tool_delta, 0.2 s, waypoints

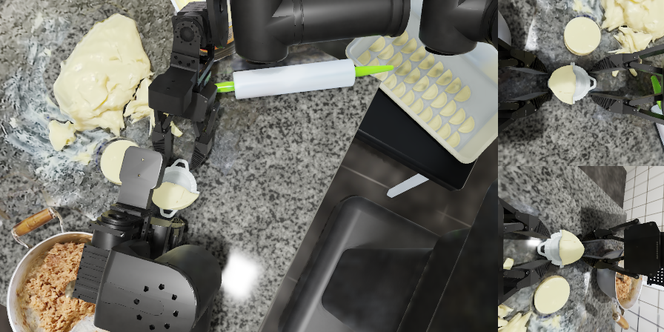R -116 724 151, -18 71 -69, -97 0 25, 41. L -144 725 43, 6 97 22, 97 -1 -24, 35. Camera 752, 0 98 19, 100 0 0

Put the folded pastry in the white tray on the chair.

R508499498500489500525 L500500466500500500501
